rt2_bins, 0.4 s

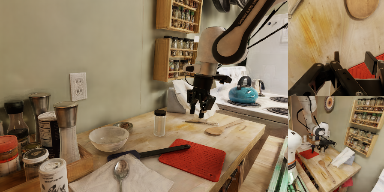R 367 80 97, 6 5 -100, -95 32 -4, 48. Camera 51 752 336, 66 -71 -23, -73 -69 3

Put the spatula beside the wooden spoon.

0 134 164 131 132 125 122 106
